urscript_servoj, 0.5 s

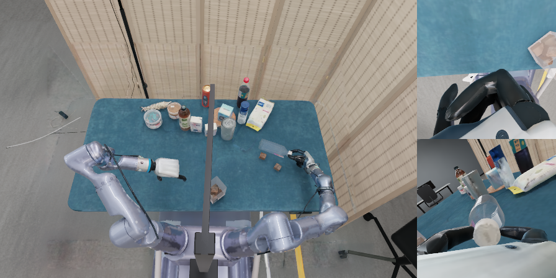R joints 15 -89 68 -43 -48 -20 15, 482 -428 83, 50 86 -10, 73 -48 -49, 32, tips -10 97 112, -24 125 139, -27 79 86, -39 82 70, -56 79 65. L joints -70 -53 24 -91 127 71 -16, 272 163 187, -24 -4 -97, -1 -100 5, 96, tips 14 75 133, 26 159 138, 30 80 88, 41 82 68, 57 79 64. Camera -136 0 1289, 50 0 -87, 4 -100 2
servoj([0.2693, -1.5504, 1.1935, -0.7569, -0.8334, -0.3494, 0.2574]) # right
rq_move(176) # right
set_thumb([-0.010, 0.097, 0.112]) # right
set_index([-0.024, 0.125, 0.139]) # right
set_middle([-0.027, 0.079, 0.086]) # right
set_ring([-0.039, 0.082, 0.070]) # right
set_little([-0.056, 0.079, 0.065]) # right
servoj([-1.2190, -0.9265, 0.4245, -1.5854, 2.2214, 1.2400, -0.2724]) # left
rq_move(13) # left
set_thumb([0.014, 0.075, 0.133]) # left
set_index([0.026, 0.159, 0.138]) # left
set_middle([0.030, 0.080, 0.088]) # left
set_ring([0.041, 0.082, 0.068]) # left
set_little([0.057, 0.079, 0.064]) # left

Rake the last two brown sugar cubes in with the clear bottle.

servoj([0.2614, -1.4728, 1.1314, -0.8329, -0.8352, -0.3228, 0.3444]) # right
rq_move(255) # right
set_thumb([-0.010, 0.097, 0.113]) # right
set_index([-0.024, 0.124, 0.139]) # right
rq_move(0) # left
